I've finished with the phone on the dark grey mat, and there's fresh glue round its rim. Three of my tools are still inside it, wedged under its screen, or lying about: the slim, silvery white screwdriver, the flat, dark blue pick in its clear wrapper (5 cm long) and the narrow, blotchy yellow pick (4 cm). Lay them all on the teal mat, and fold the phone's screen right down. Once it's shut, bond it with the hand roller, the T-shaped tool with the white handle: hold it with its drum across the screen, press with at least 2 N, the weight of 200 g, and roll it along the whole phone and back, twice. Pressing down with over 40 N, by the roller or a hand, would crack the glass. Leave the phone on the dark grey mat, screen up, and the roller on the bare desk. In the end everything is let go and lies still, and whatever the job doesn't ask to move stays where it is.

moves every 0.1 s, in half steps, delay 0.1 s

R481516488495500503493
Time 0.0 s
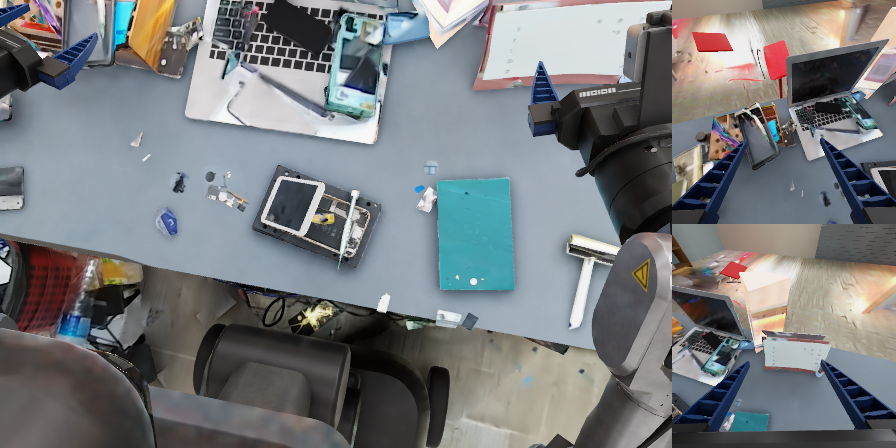C580 R548646310494557582599496510101e537638197 L392655334534561571591499458101e372643230

R462532475488500505493
R451542470486498506488
R451542470486498504492e503496472
R451542470486500504489e508492469
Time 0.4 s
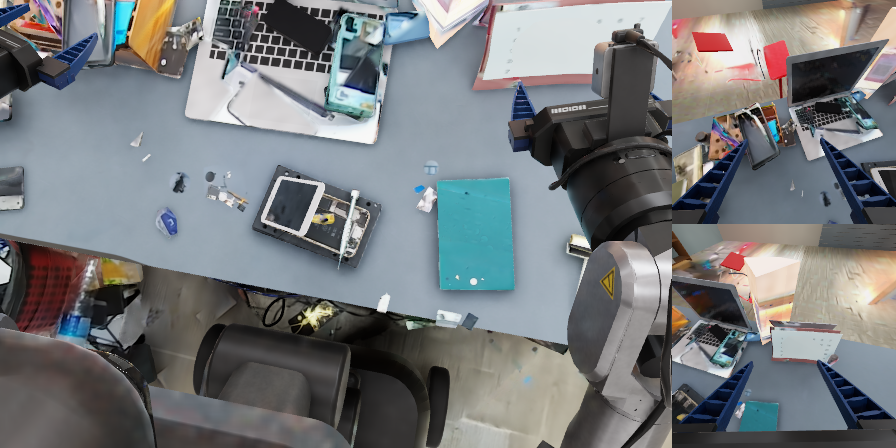C580 R541652306492563578599500510089e534639195 L392655334534561571591499458101e372643230

R453542468487498502492
R452542468486498504488
R452542468486500506492
R451540470486500506489e508492482
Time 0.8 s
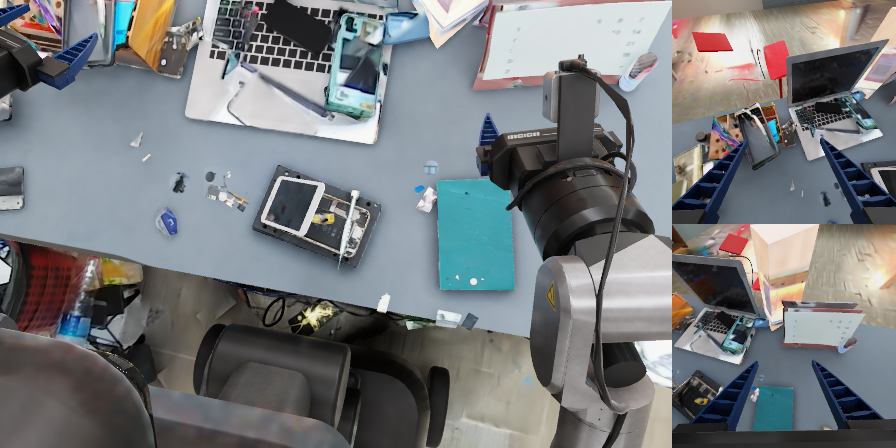C580 R532661299490570571599503510075e534638190 L392655334534561571591499458101e372643230

R451540470486498506492e517488480
R453542468487496502489
R452542468486498504492
R450542467486500506489e501496490
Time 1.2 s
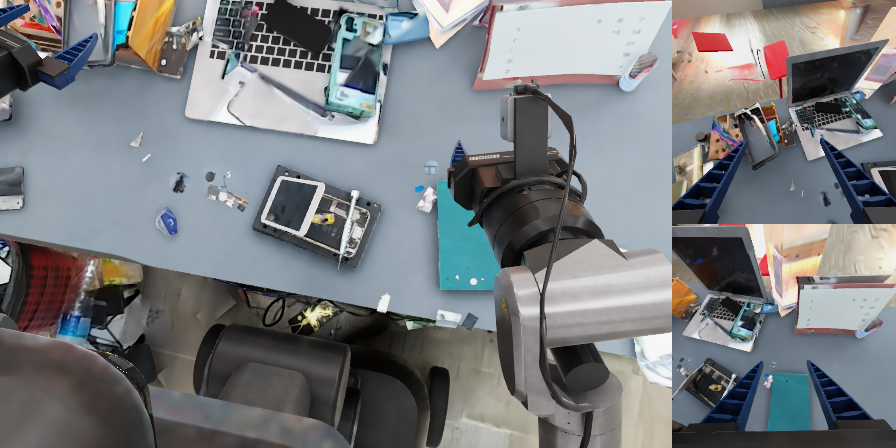C580 R523669293488576564599508510060e534638188 L392655334534561571591499458101e372643230

R451540470486500506492e509494490
R452540468486496504489
R452540468486498504492
R452542468486500506489
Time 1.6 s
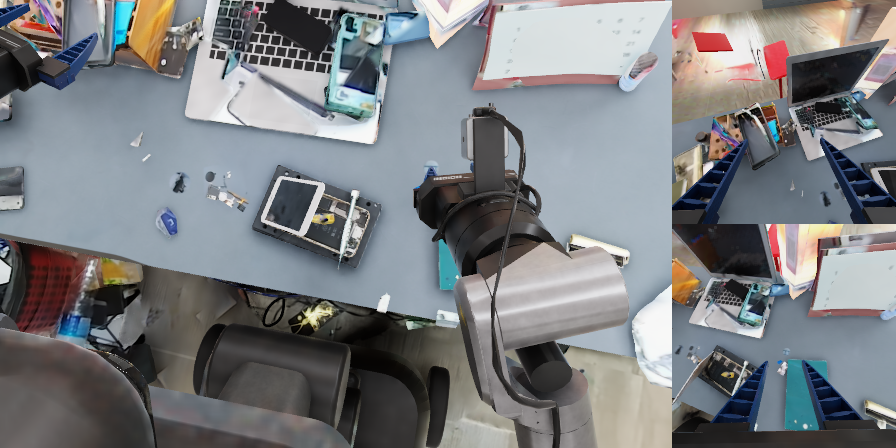C580 R513677287485581556599512509046e534638186 L392655334534561571591499458101e372643230

R449540469486500506492e505498497
R452542468486500506489e513494500
R453540470489496503492
R453540470488498505490
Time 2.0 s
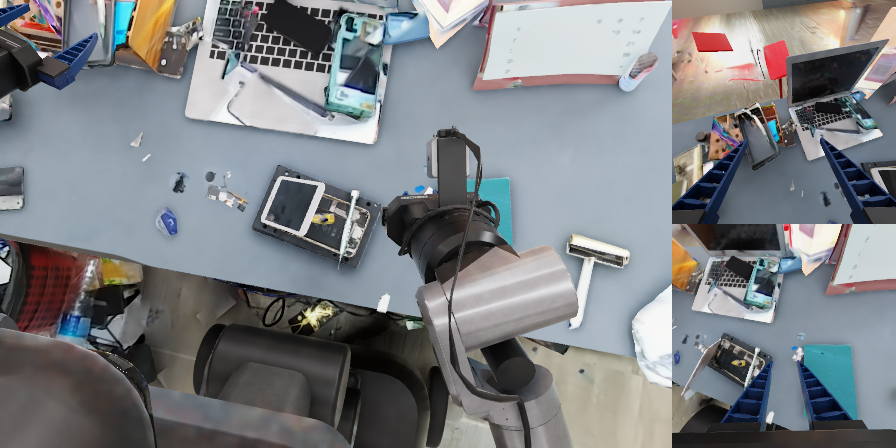C580 R503685281482586548598517508032e532638186 L392655334534561571591499458101e372643230

R450540467486498506494
R452542468484500505500e499502508
R451540470486500506500e505500512
R474522483493496502500
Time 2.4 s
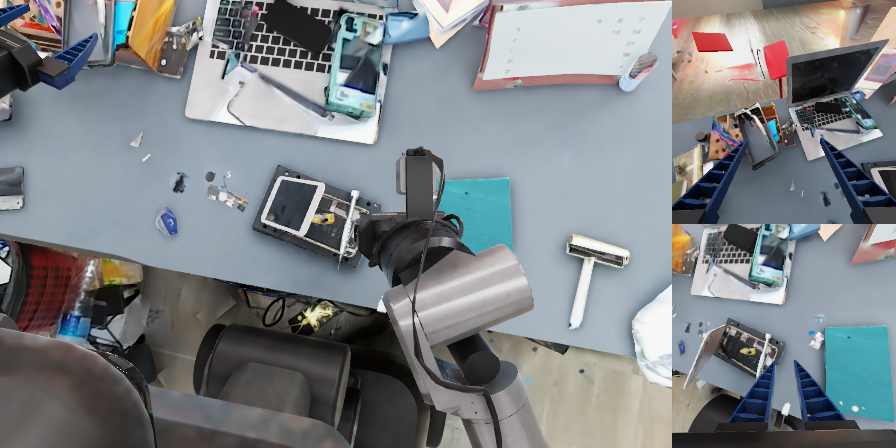C580 R493694275478590539598521505025e530639187 L392655334534561571591499458101e372643230

R477520486493498502500
R473524485493500502500
R468524481492500504500e507500511
R480512490e519494512
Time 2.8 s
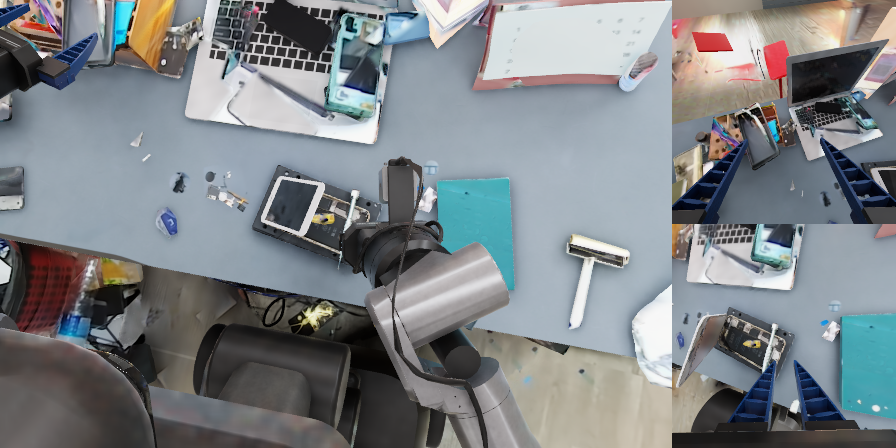C580 R488699271476591534597524505025e529640188 L392655334534561571591499458101e372643230

R490510493496498499500
R486512491
R484512491496500501500
R485510493e516496516
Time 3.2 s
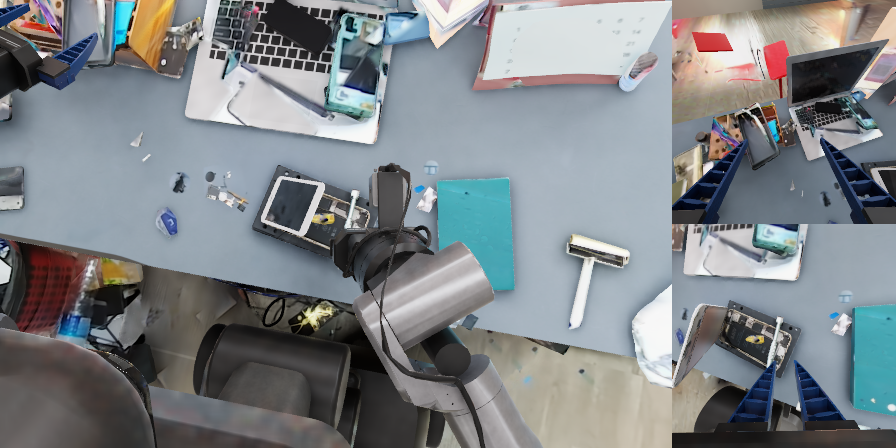C580 R485701269476592531597524504025e531640189 L392655334534561571591499458101e372643230

R489508494497500503500e522494517
R493508496
R493508496498498499500
R491508495496498501500
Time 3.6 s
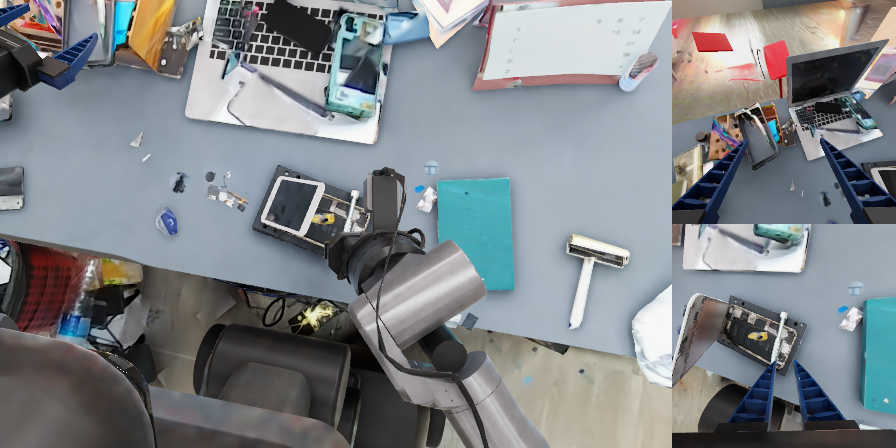C580 R483703268475592529597525504025e533639191 L392655334534561571591499458101e372643230

R490506497e514496515
R494502500e515494511
hold
hold
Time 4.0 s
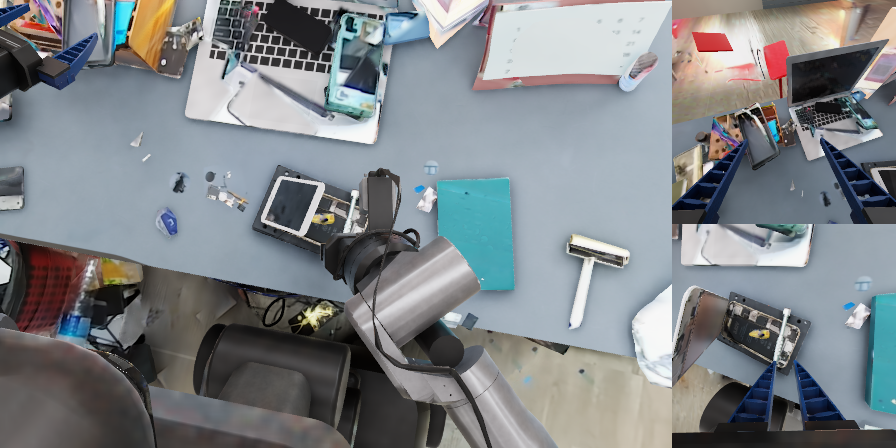C580 R482704267474593528597526504025e534639192 L392655334534561571591499458101e372643230

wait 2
R490510499511500497500
R480516498518498495500
R471518485516498497500
R477516493511498499500
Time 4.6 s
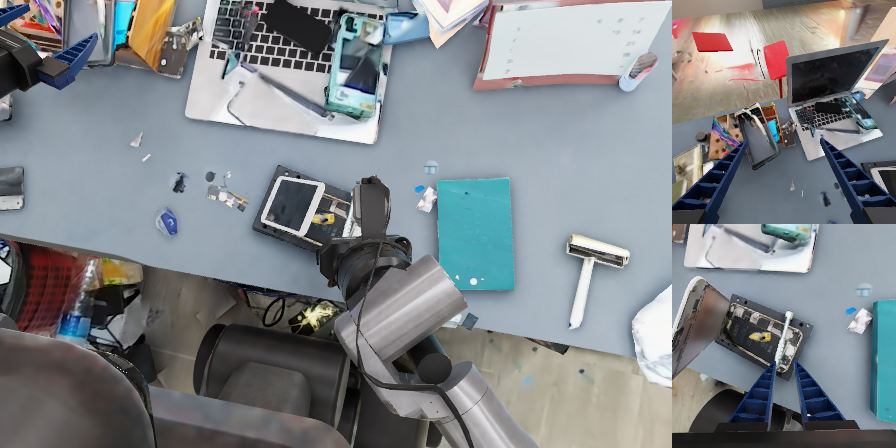C580 R480705268477590536597522507025e532639189 L392655334534561571591499458101e372643230

R482518492504500499500
R490514499
R488510498502500501500
R493506502
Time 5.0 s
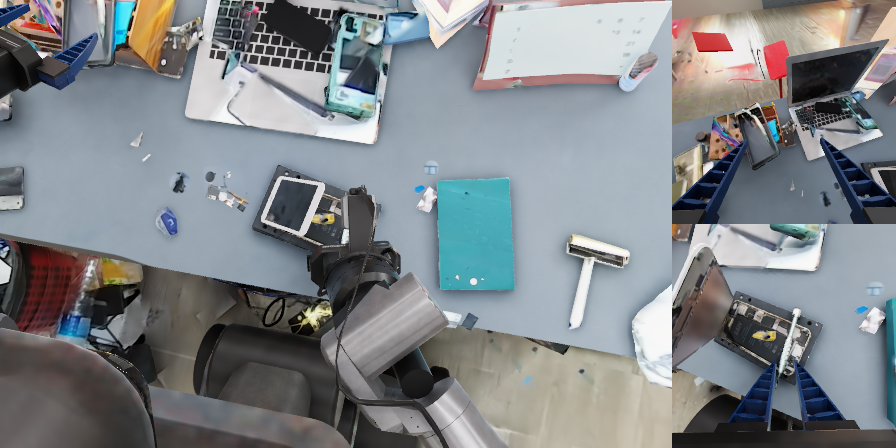C580 R477708267477589540597521509025e529639186 L392655334534561571591499458101e372643230

R494508500
R495510503
R494510505
R496504505
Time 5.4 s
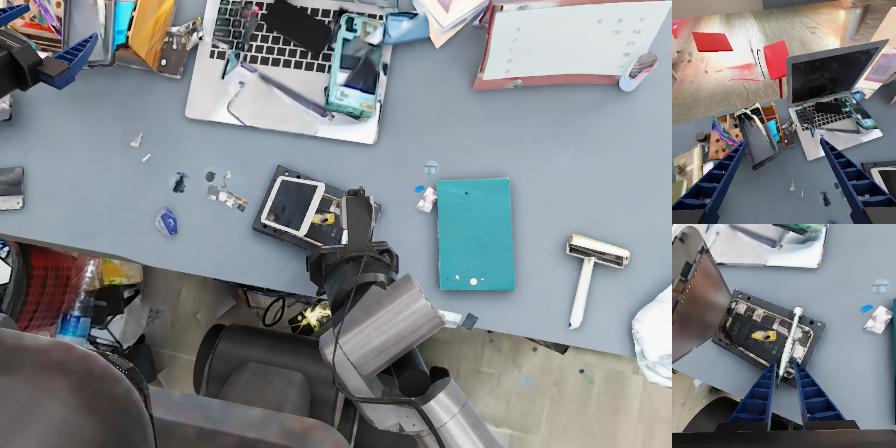C580 R476710268477589540597521508025e529640186 L392655334534561571591499458101e372643230

hold
hold
hold
R498502499500500500494
R498504499500500500494
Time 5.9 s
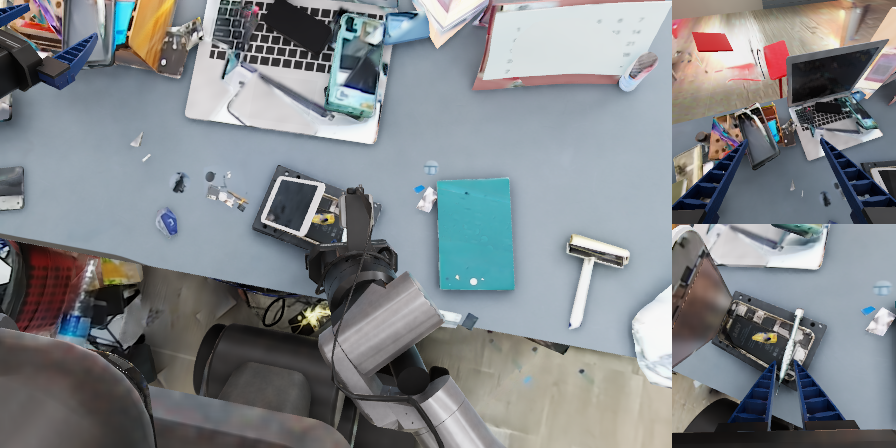C580 R476710268477589541597521509023e528640186 L392655334534561571591499458101e372643230

R498504499500500500490
R501504498500500500493
R499504497500500500491
R501502498500500500492
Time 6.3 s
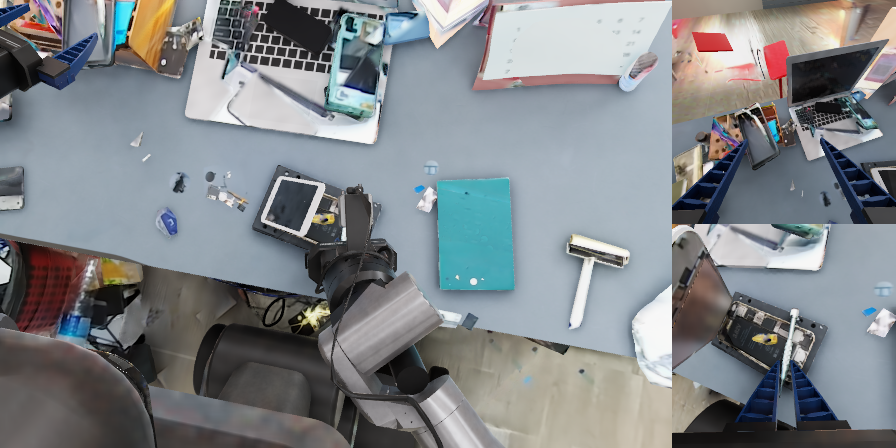C580 R476711269477588541597521509014e528640186 L392655334534561571591499458101e372643230

R501502496500500500492
R501502496500500500495
R501502496498500499495
R501502496498500499504
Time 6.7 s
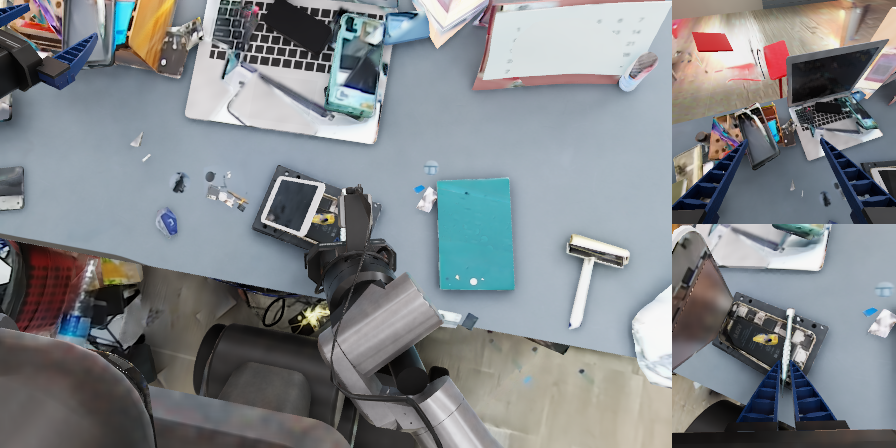C580 R476711269477588541597521509013e528640186 L392655334534561571591499458101e372643230

hold
hold
hold
R509490499
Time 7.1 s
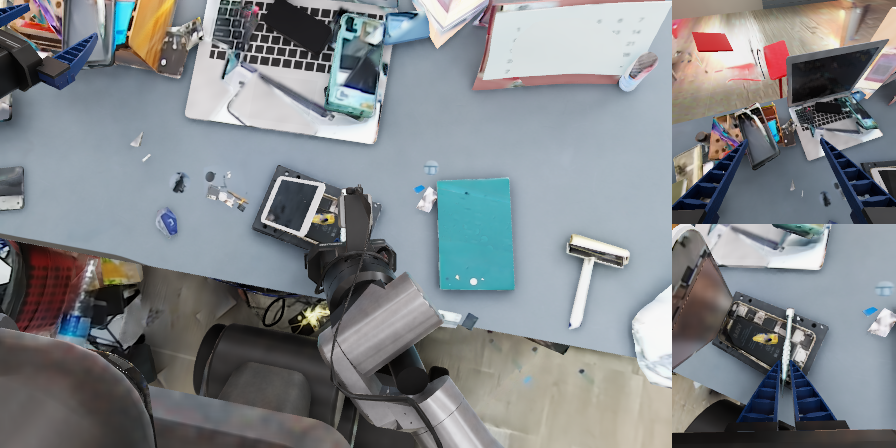C580 R476711269477588541597521509013e528640186 L392655334534561571591499458101e372643230

R515478499
R538468506
R554464509
R571478508504500495500
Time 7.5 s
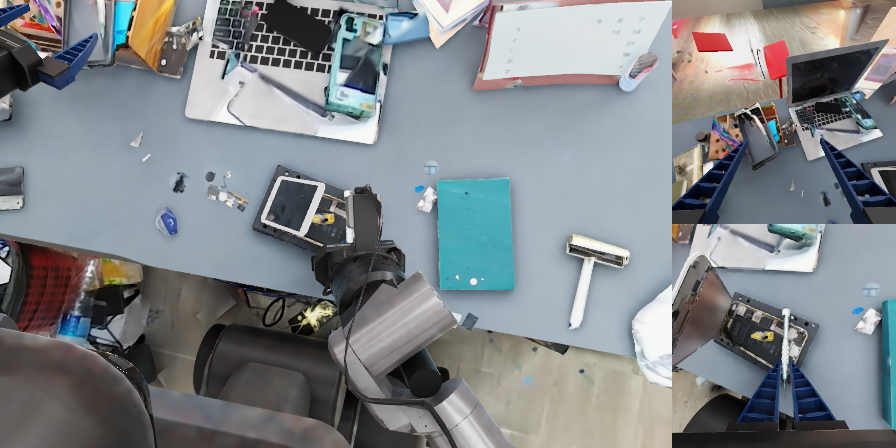C580 R480707267477589539597522509012e532638186 L392655334534561571591499458101e372643230

R574488505503502490500
R575492503503502490500
R573494502503502490500
R575496501503502490500e525476481
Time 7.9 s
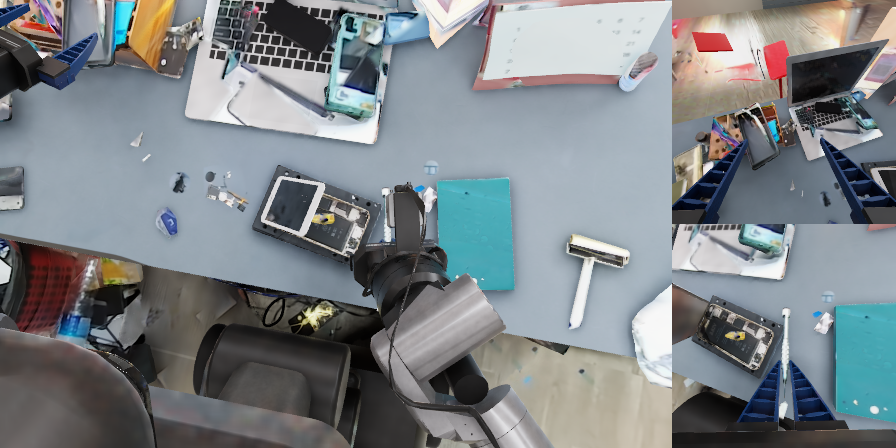C580 R495705267482590540598516508012e540633184 L392655334534561571591499458101e372643230

R573496502502502492500e523476482
R575496503503502490500
R577496502503502490500
R575496501503502490500
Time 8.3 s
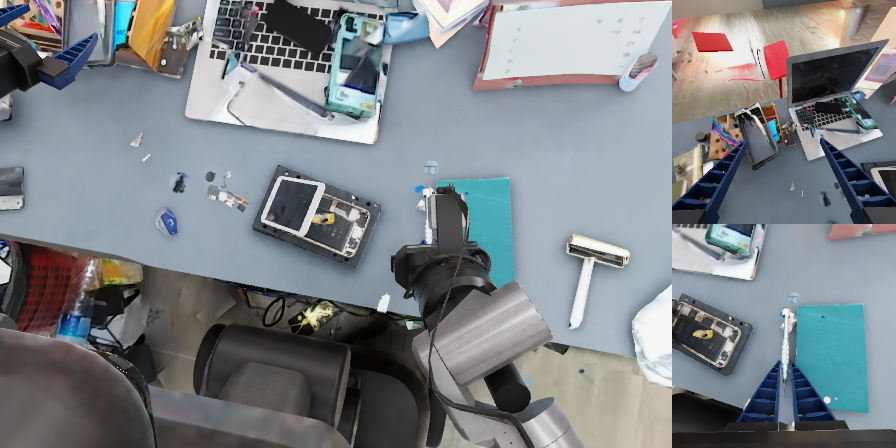C580 R510705267488590541599510507012e546628181 L392655334534561571591499458101e372643230

R575496501501502490500
R569496501501502492500
R560496502502500492500
R547496503502500492500e507486490
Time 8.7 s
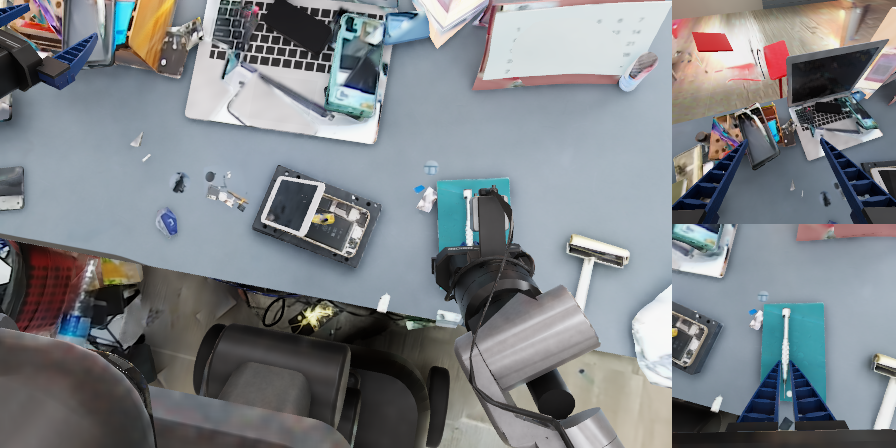C580 R524705266494591541600504506012e551622179 L392655334534561571591499458101e372643230

R537504503e501496492
R526508504
R520508504503502499500
R516506503
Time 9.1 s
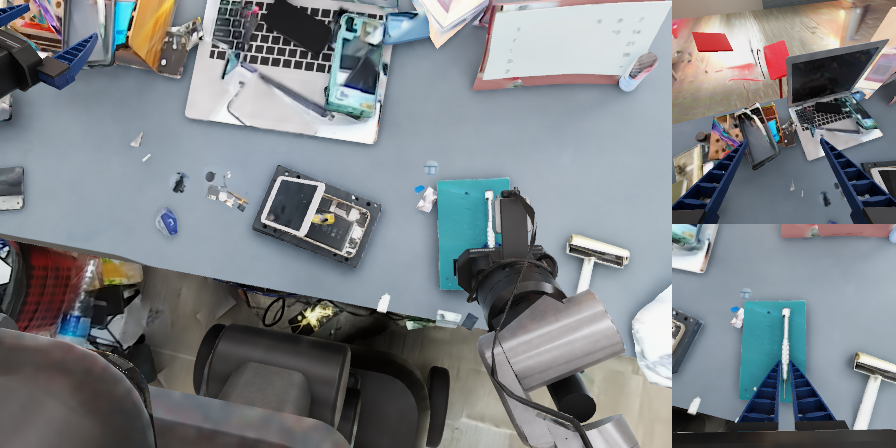C580 R531707266497591541600501506012e552620178 L392655334534561571591499458101e372643230

R511504504
R506504506
R504506508
R499506508
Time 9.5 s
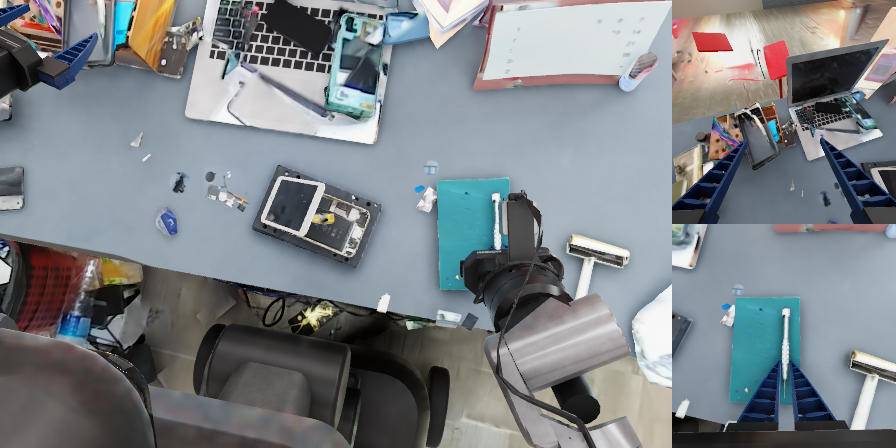C580 R533709265498591541600500505012e552620178 L392655334534561571591499458101e372643230

R495508509
R495504509
R496498507
R496496507
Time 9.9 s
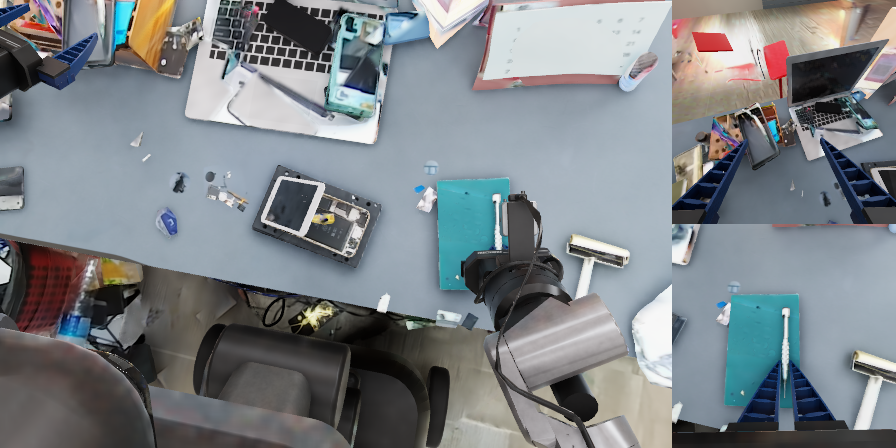C580 R533711265498591541600500505012e551621178 L392655334534561571591499458101e372643230

R496496507503500499515
R495496509503500499515
R494496506502500501509
R498496506
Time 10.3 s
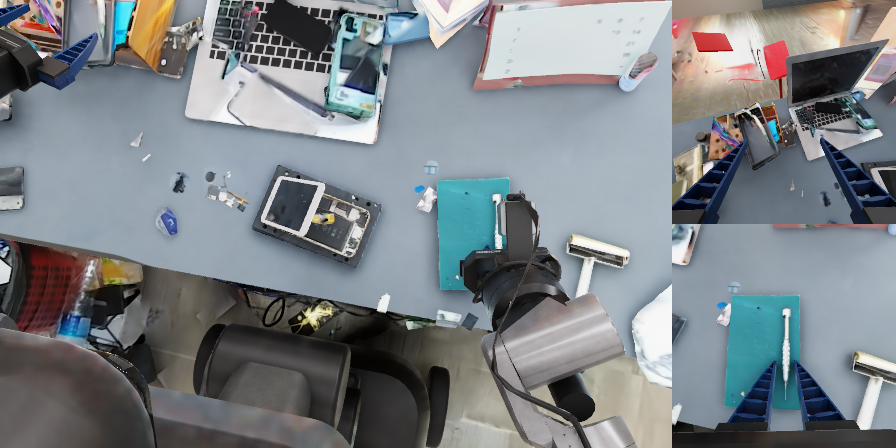C580 R533711266499591542600499505025e551622178 L392655334534561571591499458101e372643230

R499498504
R499498504
hold
hold
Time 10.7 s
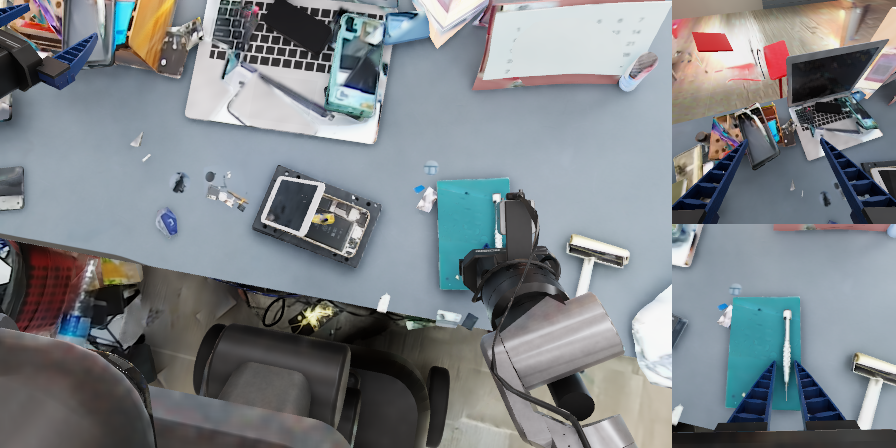C580 R533710266498591542600499505025e551621178 L392655334534561571591499458101e372643230

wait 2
R494478500500496500500
R487456500499492502500
R473462504501478503500
R459482504501468503500
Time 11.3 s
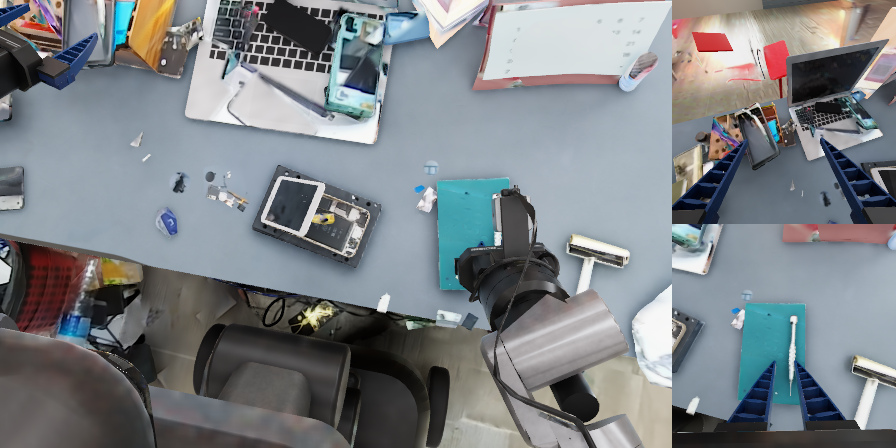C580 R530705267495591542599501511025e553619179 L392655334534561571591499458101e372643230

R448490504502464507500
R446492506503464509500
R451494508504464508500
R451496508504466508500
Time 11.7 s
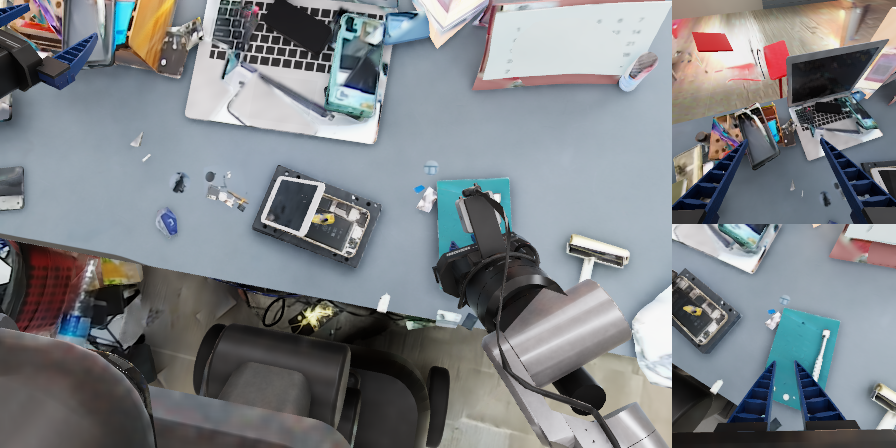C580 R518703268479589541593506536025e558615184 L392655334534561571591499458101e372643230

R455496509505466510500
R453498508507466511500
R459500510507468511505e511494533
R455500509506468513505
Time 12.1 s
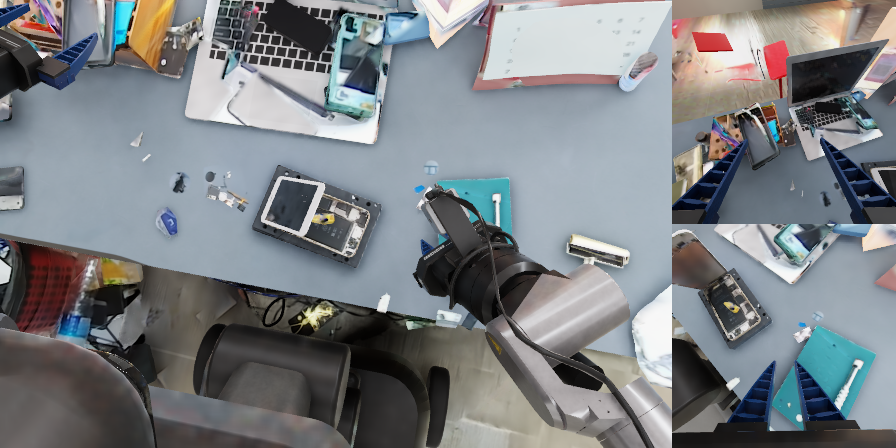C580 R507702269462585537580511558026e561613191 L392655334534561571591499458101e372643230

R459500510509468511500
R459502510511468512500
R460504513511470512500
R460504513510472514500
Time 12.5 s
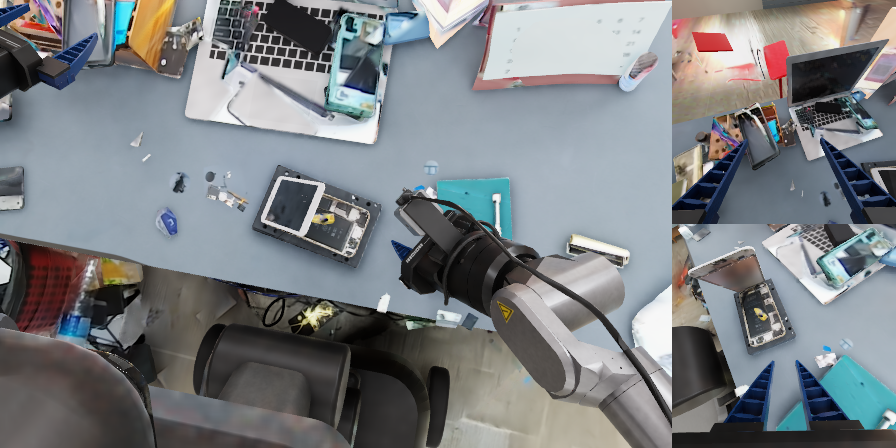C580 R497702270445578531562513577030e562614198 L392655334534561571591499458101e372643230

R456504513512470514500
R457506511512470514500
R456506513512472514500
R458506518512474514500
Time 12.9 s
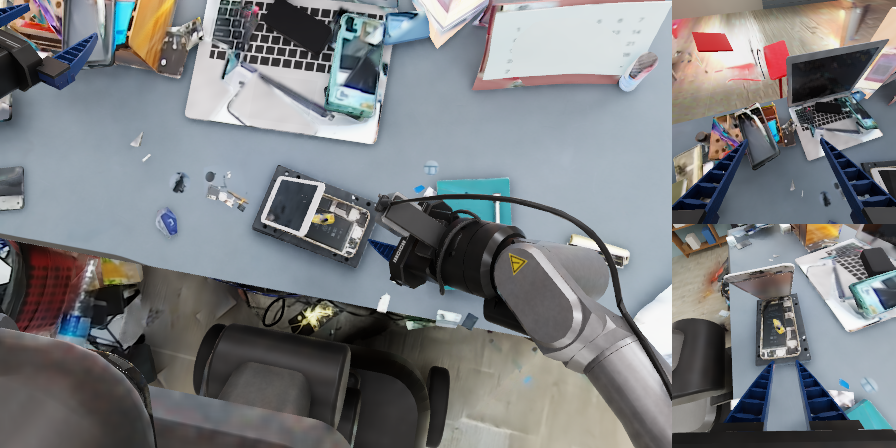C580 R487703272431569523541511591030e558619204 L392655334534561571591499458101e372643230

R463506518512476514500
R468504515511480512500
R475504513510484509500
R486502510506492506500
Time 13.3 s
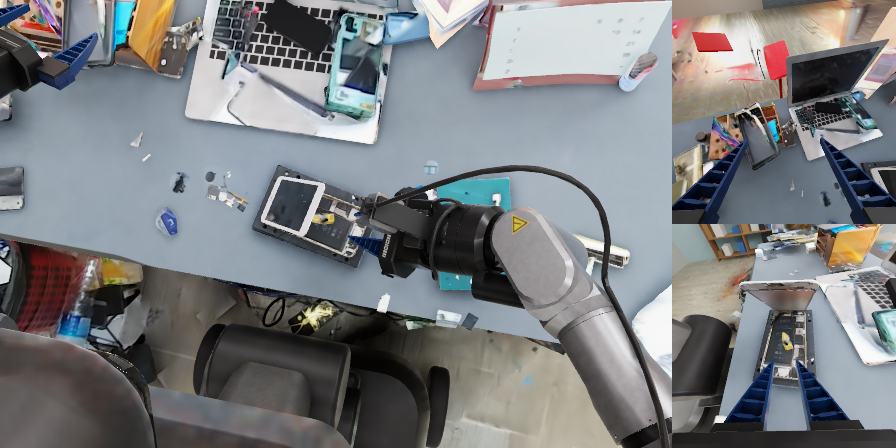C580 R479704274421560515523506597030e552626209 L392655334534561571591499458101e372643230

R491502510505494504500
R489504507505492504500
R489502507505492504500
R491502508505494504500
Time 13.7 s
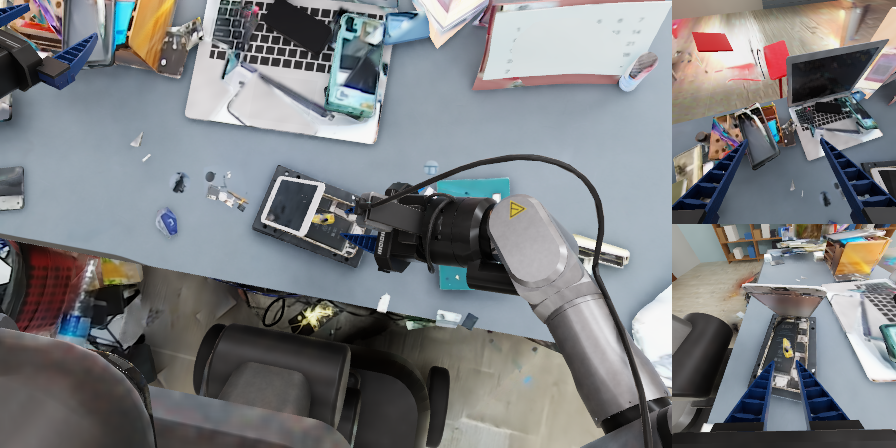C580 R476704275419557512517503599030e548629212 L392655334534561571591499458101e372643230

R491502508505494504500
R489502507503494503500
R489502507503494503500
R494500505503496503500
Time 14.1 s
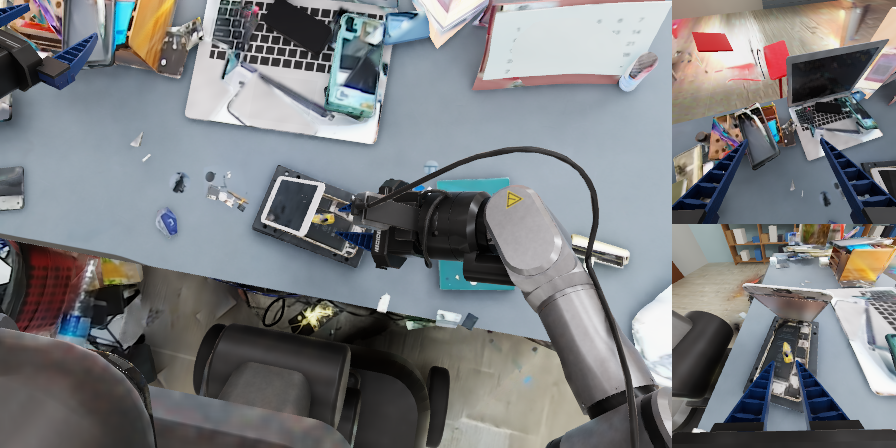C580 R474705275417555510512500599030e546631214 L392655334534561571591499458101e372643230

hold
hold
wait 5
R489508503
R482514505
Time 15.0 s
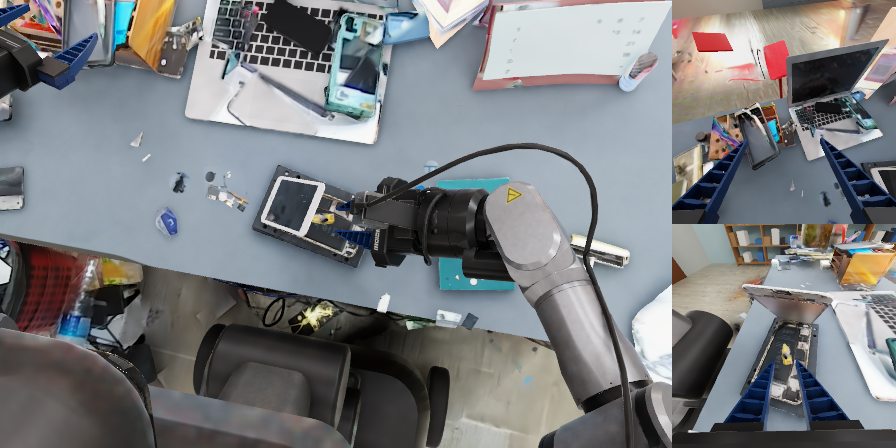C580 R473705276416554509511499599030e545631215 L392655334534561571591499458101e372643230

R479514506
R484514503
R487512502
R489510501
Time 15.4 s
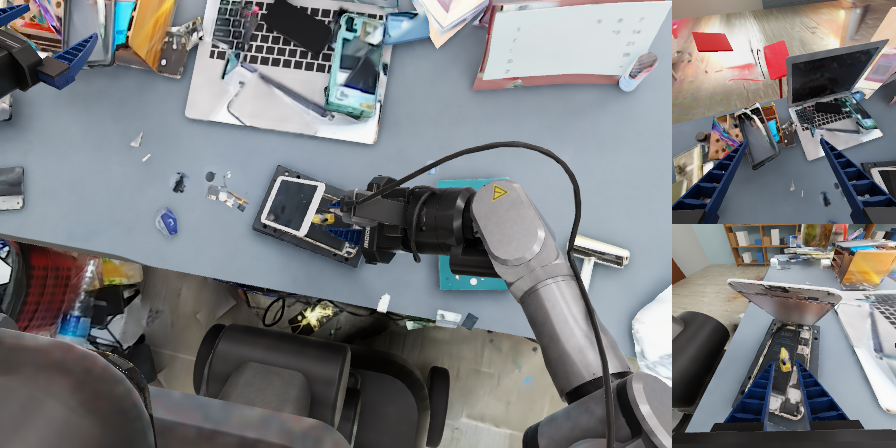C580 R470707277416553509511499599030e542633217 L392655334534561571591499458101e372643230

R491510501
R494506500
R496508501
R496512501
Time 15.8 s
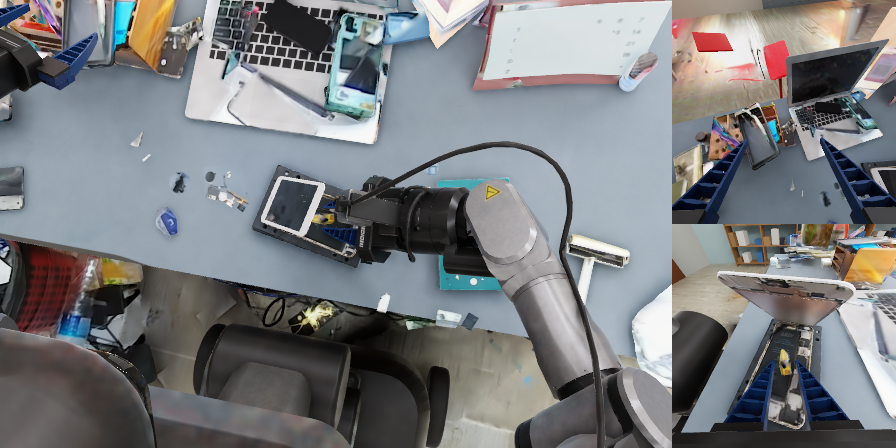C580 R468709277416553509511499599030e540634217 L392655334534561571591499458101e372643230

R496510499
R499506497
hold
hold
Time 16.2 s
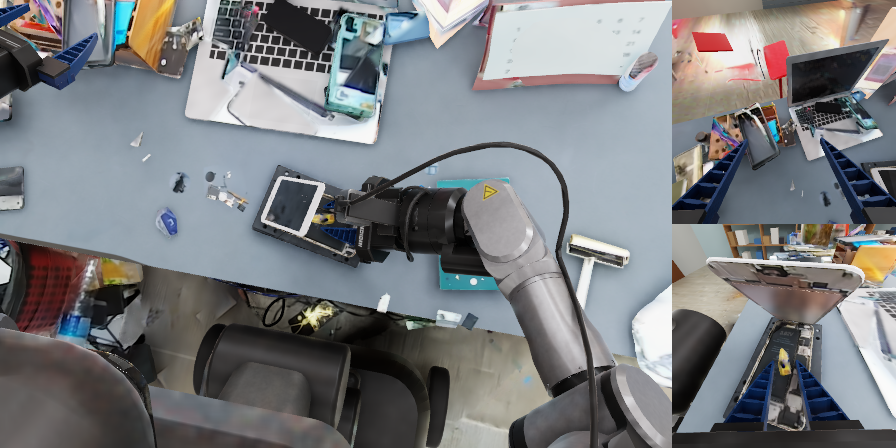C580 R468710277416553510511499599030e539634218 L392655334534561571591499458101e372643230

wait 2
R499502497500500500494
R500504500500500500494
R500504500500500500488
R502502501500500500488
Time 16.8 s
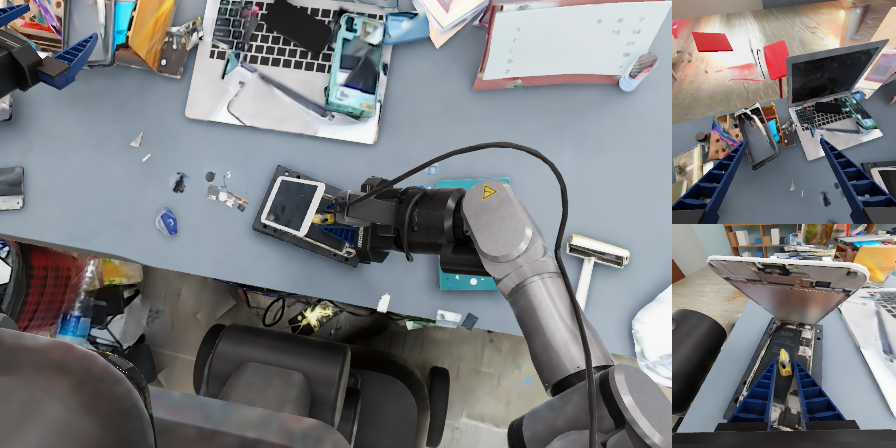C580 R467710277416553509510499599023e539635218 L392655334534561571591499458101e372643230

R503502499501500498489
R504504501501500498491
R504504499500502500494
R504502499498500499494
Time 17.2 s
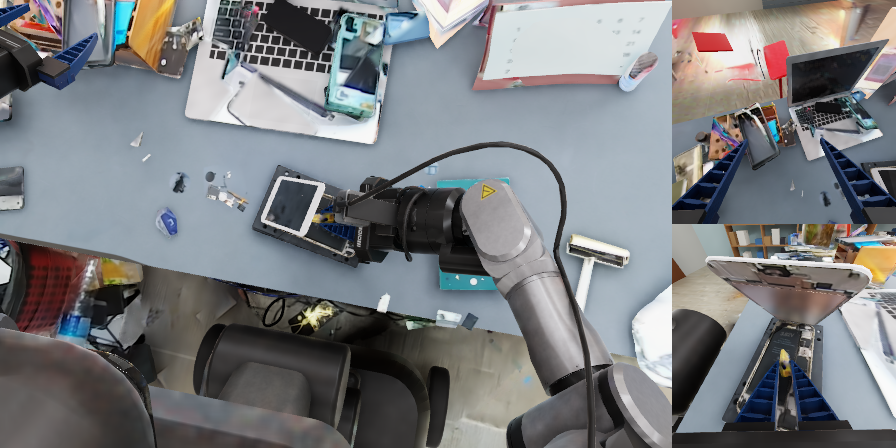C580 R467710277416553509510499599016e539635218 L392655334534561571591499458101e372643230

R503502499499500497504
hold
hold
hold
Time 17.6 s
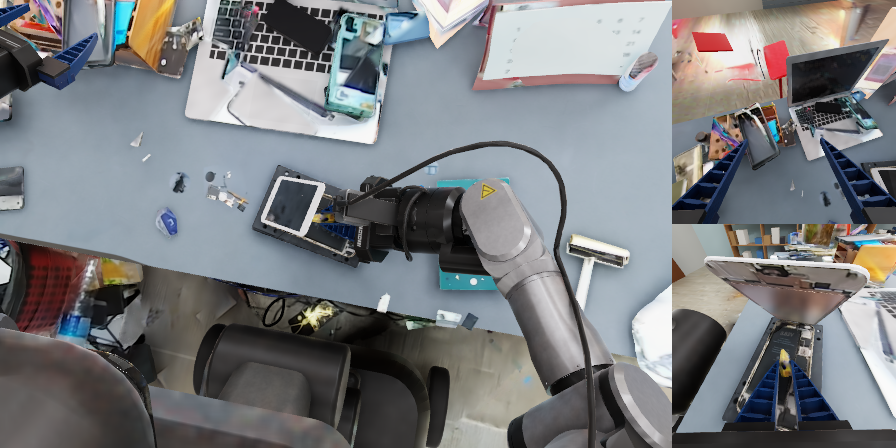C580 R467710277416554509510499599016e539634218 L392655334534561571591499458101e372643230

hold
R507492498
R513482500
R531472501
R547466503
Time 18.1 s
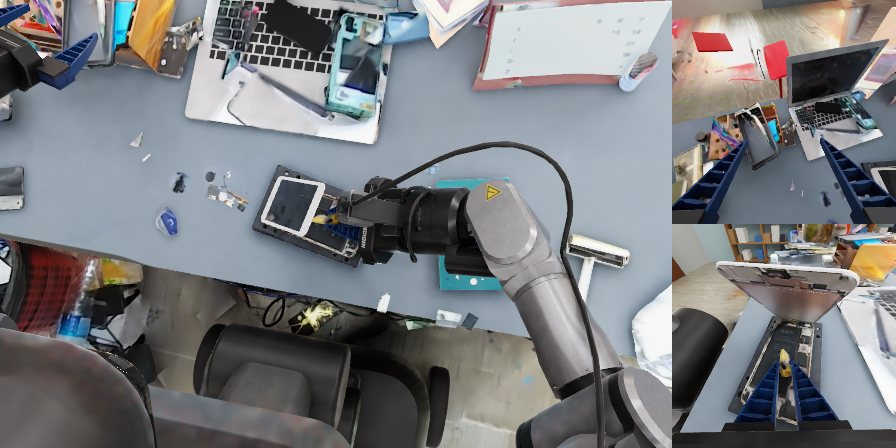C580 R470709277417554509510499599016e541633217 L392655334534561571591499458101e372643230

R561476505500508500500
R563484507499514496500
R565492506497516495500
R567492507499516496500
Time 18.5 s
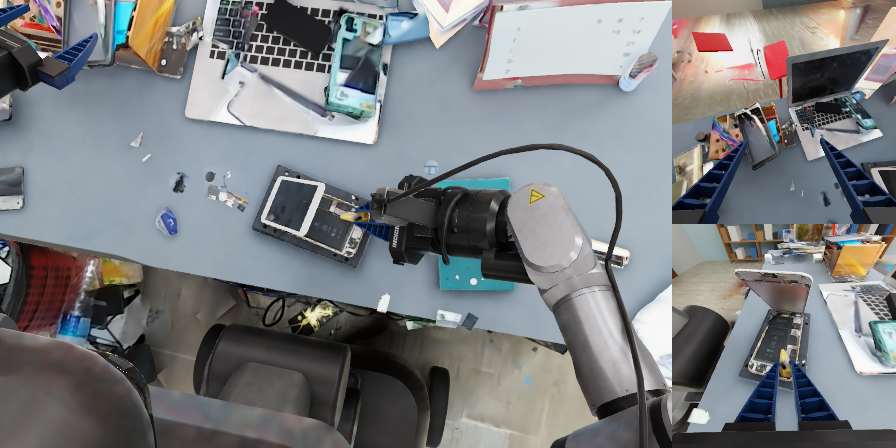C580 R482705277419556514516500599016e548629213 L392655334534561571591499458101e372643230

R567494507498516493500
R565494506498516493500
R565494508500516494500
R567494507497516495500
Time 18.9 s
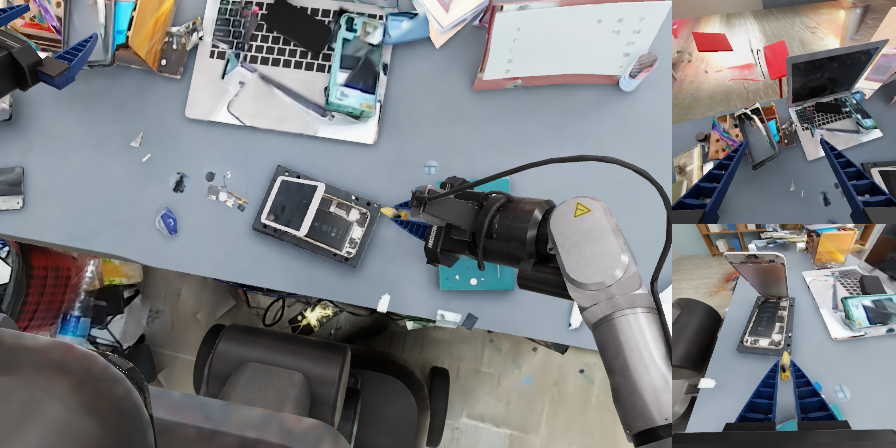C580 R497705278424561522527500596013e553626208 L392655334534561571591499458101e372643230

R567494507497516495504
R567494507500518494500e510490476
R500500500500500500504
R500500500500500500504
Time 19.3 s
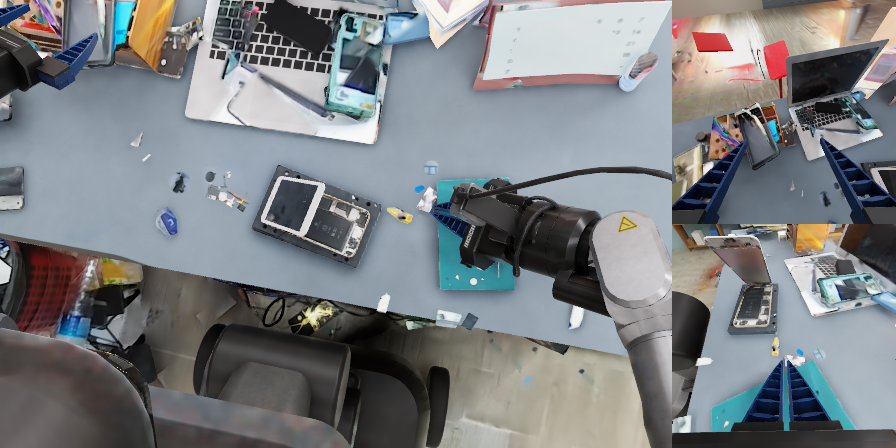C580 R509706279429565528537500593004e555623204 L392655334534561571591499458101e372643230

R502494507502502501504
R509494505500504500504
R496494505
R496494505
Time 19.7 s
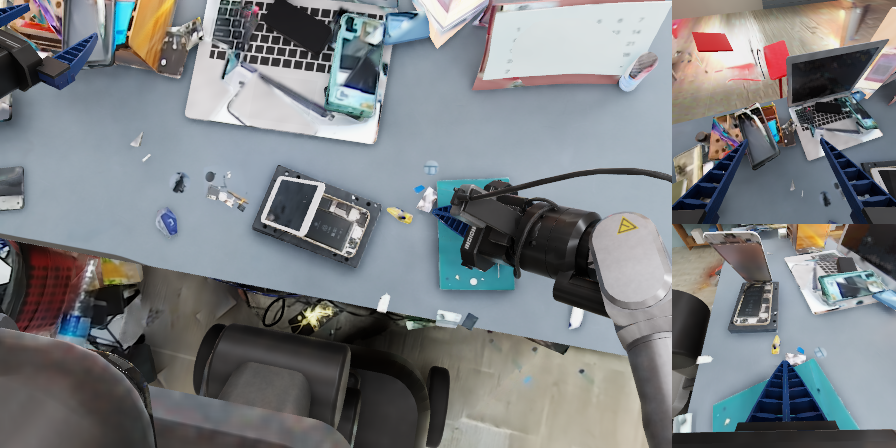C580 R510706278430565528537500593000e555623203 L392655334534561571591499458101e372643230

R496494505
R491496503495506490514
R482500503488510477508
R475500494485508474509
R474498496485508474505
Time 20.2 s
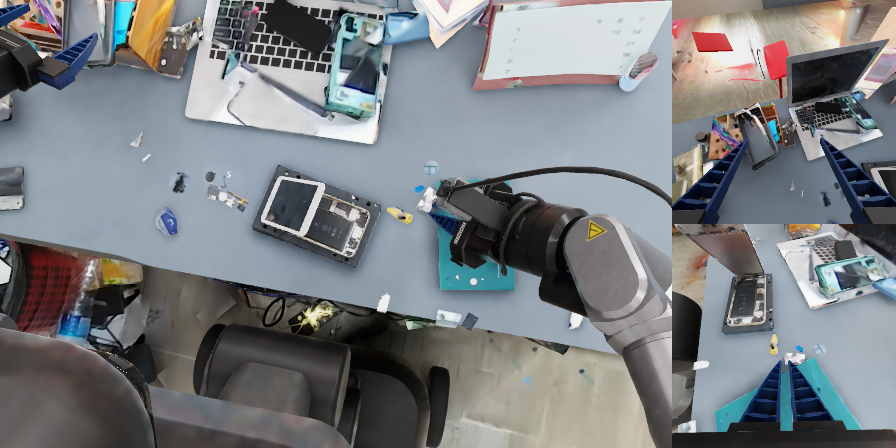C580 R508707279439574528544502590009e558620204 L392655334534561571591499458101e372643230

R477498501486508472511
R475498500486508472508
R472496502487506475511
R472496502487508475507
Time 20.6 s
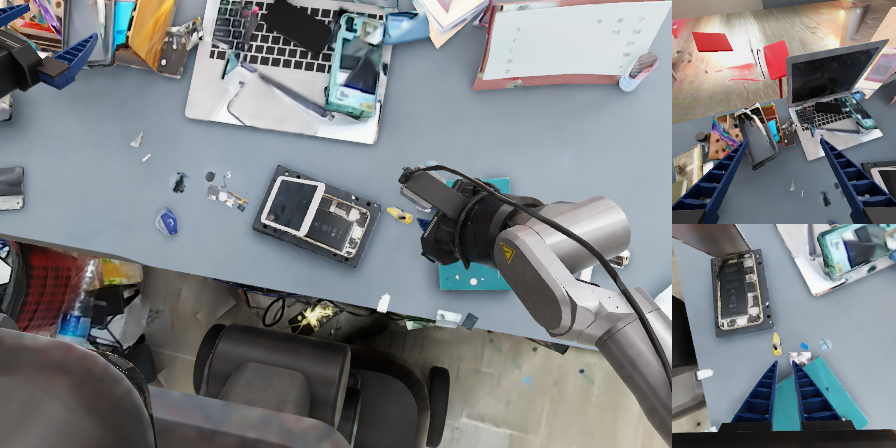C580 R505708278458588522553503585022e560616209 L392655334534561571591499458101e372643230

R472496504486508477508
R473496504489506482505
R477496505492506485500
R479498502492504485500
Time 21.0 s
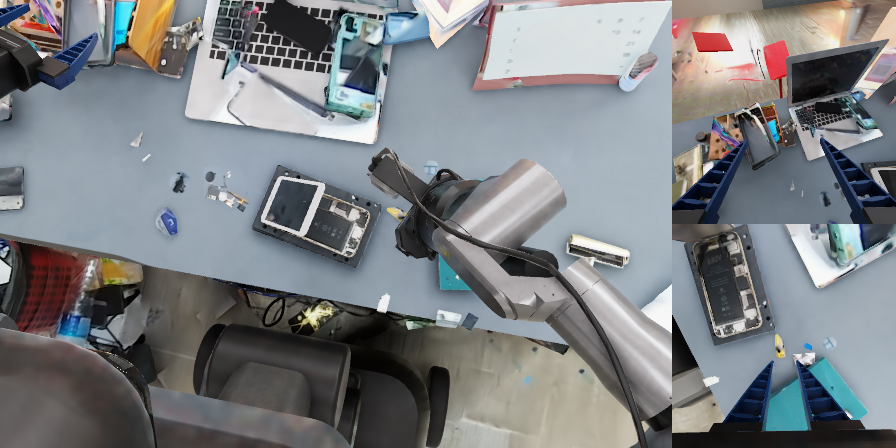C580 R502708278475596516559502581031e556620217 L392655334534561571591499458101e372643230

R479498502490504484500
R480498504490506484500
R484498505495504490500
R489498503
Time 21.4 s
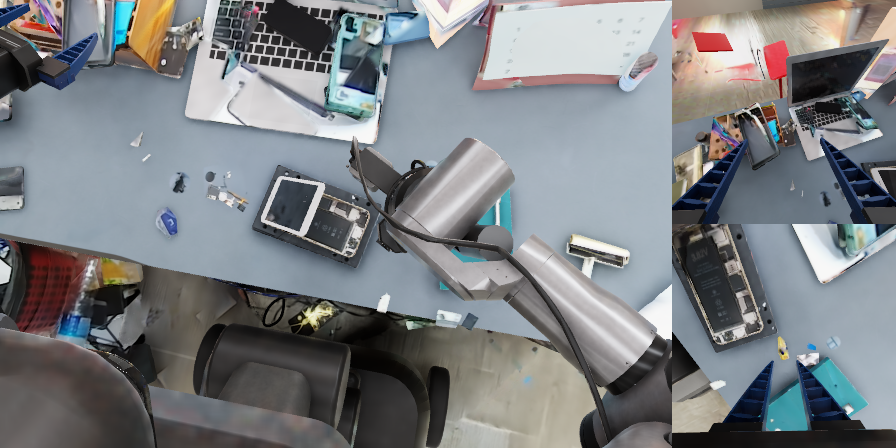C580 R499708278487599510563501578031e551623223 L392655334534561571591499458101e372643230

hold
hold
hold
R493514502494498494500
R491526501491496489500
